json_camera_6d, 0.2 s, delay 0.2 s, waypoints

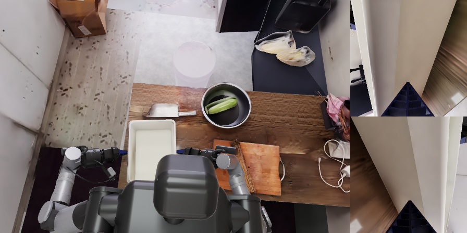R 3 181 1285, -84 -1 54, -48 -45 -76, 0. L -232 184 1283, 84 0 55, -49 46 74, 0. Camera 1335, 0 -33 -94
{"right": {"position": [0.003, 0.181, 1.285], "rotation": [-0.249, 0.894, -0.372, -0.475, -0.448, -0.757], "gripper": 0.000}, "left": {"position": [-0.232, 0.184, 1.283], "rotation": [0.252, 0.889, -0.382, -0.486, 0.457, 0.745], "gripper": 0.000}}

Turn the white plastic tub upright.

{"right": {"position": [0.006, 0.185, 1.284], "rotation": [-0.227, 0.901, -0.370, -0.471, -0.434, -0.768], "gripper": 0.000}, "left": {"position": [-0.234, 0.186, 1.283], "rotation": [0.241, 0.891, -0.386, -0.475, 0.455, 0.754], "gripper": 0.000}}
